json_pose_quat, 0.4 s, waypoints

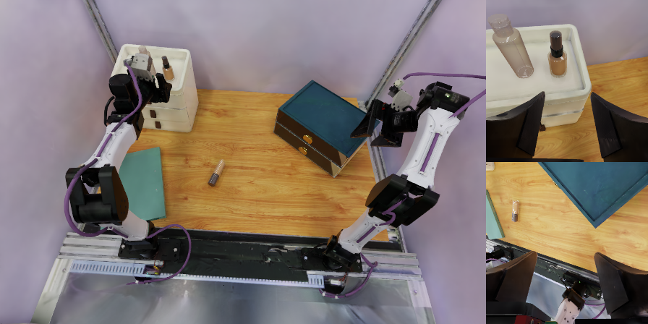R 313 -359 302, 45 45 -77, 6 -88 -48, 85. L 489 308 307, 97 -21 -12, -21 -98 2, 63. Camera -182 6 949, 51 1 -86, 5 -100 3
{"right": {"position": [0.313, -0.359, 0.302], "rotation": [0.246, -0.941, 0.030, -0.231], "gripper": 0.085}, "left": {"position": [0.489, 0.308, 0.307], "rotation": [0.078, 0.744, -0.073, 0.660], "gripper": 0.063}}

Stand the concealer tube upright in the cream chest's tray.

{"right": {"rotation": [0.246, -0.941, 0.030, -0.230]}, "left": {"position": [0.407, 0.227, 0.216], "rotation": [0.125, 0.893, -0.054, 0.429]}}
